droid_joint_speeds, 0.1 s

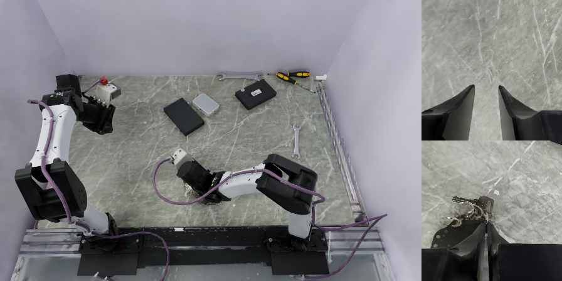R joints 65 108 50 15 31 -1, 255 45 28, 73 37 -57, 63 -69 35, 3. L joints 12 89 80 -56 23 40, 344 332 177, 46 -31 -83, -55 -83 1, 29. Camera -175 7 957, 51 -3 -86, -1 -100 3

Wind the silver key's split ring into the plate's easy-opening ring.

[0.01, -0.02, -0.09, 0.06, 0.01, 0.01, 1.00, 0.00, 0.00, 0.00, 0.00, 0.00, 0.00, 0.66]
